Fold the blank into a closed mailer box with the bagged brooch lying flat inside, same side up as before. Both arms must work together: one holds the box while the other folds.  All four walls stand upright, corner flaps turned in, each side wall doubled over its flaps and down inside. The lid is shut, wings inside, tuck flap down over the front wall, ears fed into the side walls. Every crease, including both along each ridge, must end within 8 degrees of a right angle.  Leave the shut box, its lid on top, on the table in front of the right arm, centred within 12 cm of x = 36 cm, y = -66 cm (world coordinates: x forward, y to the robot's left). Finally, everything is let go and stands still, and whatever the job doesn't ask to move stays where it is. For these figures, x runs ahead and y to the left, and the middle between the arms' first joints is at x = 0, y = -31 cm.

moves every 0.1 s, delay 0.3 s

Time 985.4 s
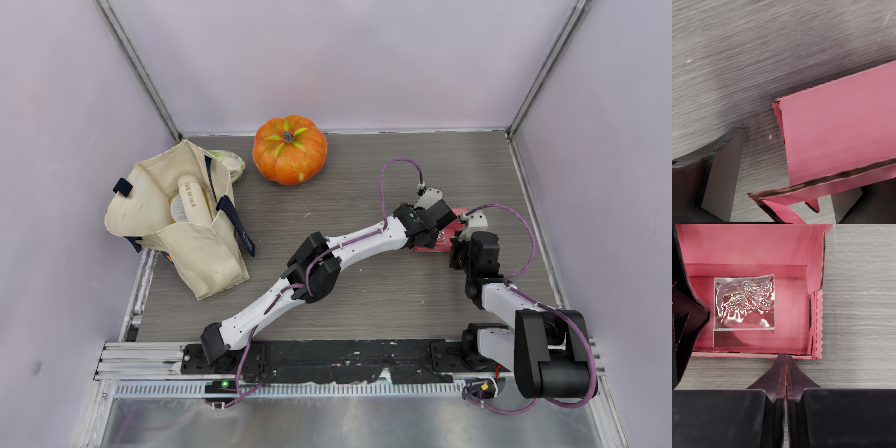C560 R582729366497556583600500504000 L555732380517577562595503470065

R500490506503500500500 L495509497499501503500
R500488507504500500500 L495509497499501503500
R500486509505500500500 L495509497499501503500
R500486510505500500500 L495509497499501503500
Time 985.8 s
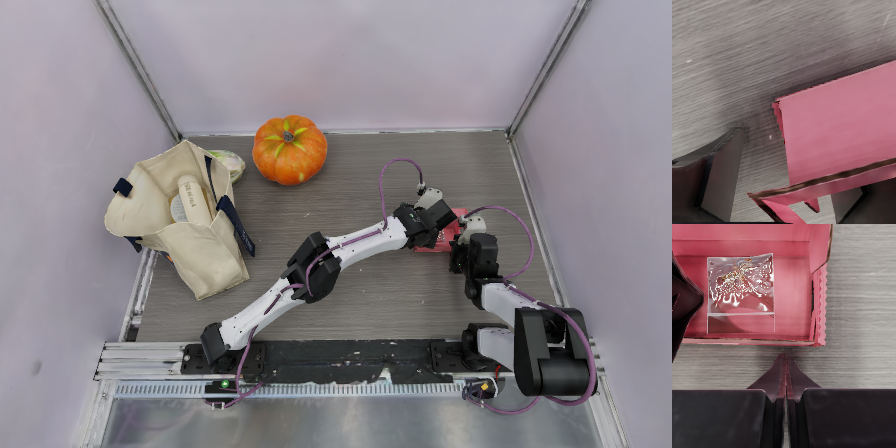C560 R582732364497560580600500504000 L555732380517577562595503470065

R500486510505500500500 L495509497499501503500
R500486510505500500500 L495509497499501503500
R500486510505500500500 L495509497499501503500
R500486510505500500500 L495509497499501503500
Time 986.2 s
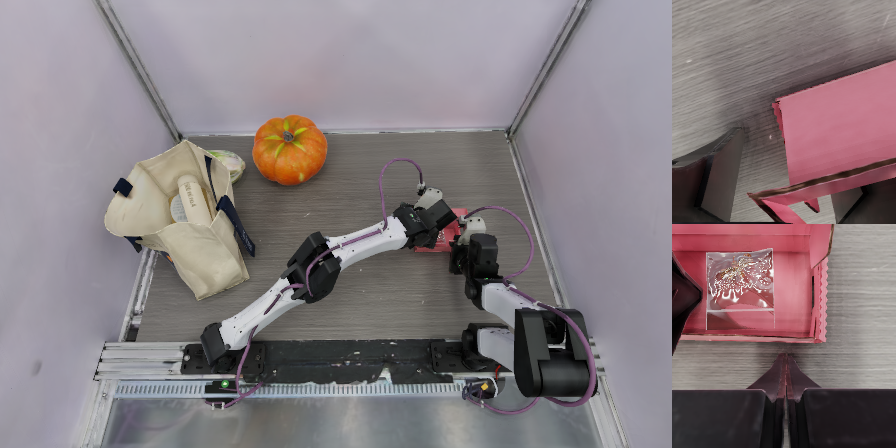C560 R582732363497561579600501504000 L555732380517577562595503470065

R500487510505500500500 L495509497499501503500
R500490508504500500500 L495509497499501503500
R500494505 L495509497499501503500
R500497503 L495509497499501503500
